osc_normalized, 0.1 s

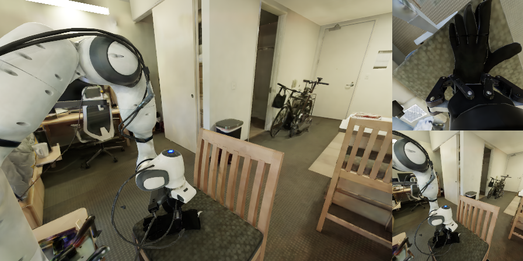R 431 49 39, -1 -1 -100, 53 85 -1, 68. Camera 162 -405 658, 61 71 -34, 75 -66 -3

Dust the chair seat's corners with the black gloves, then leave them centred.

[-0.057, 0.035, 0.000, 0.000, 0.000, -0.024, 0.34]
